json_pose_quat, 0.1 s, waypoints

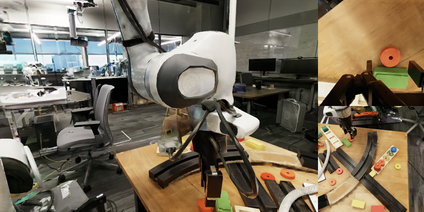R 385 -79 46, 0 0 -100, 71 70 0, 55. Camera 83 -277 338, 62 75 -23, 77 -64 -3
{"arm": {"position": [0.385, -0.079, 0.046], "rotation": [0.002, -0.385, -0.923, -0.001], "gripper": 0.055}}

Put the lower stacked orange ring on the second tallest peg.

{"arm": {"position": [0.389, -0.073, 0.019], "rotation": [0.000, -0.379, -0.925, -0.001], "gripper": 0.056}}
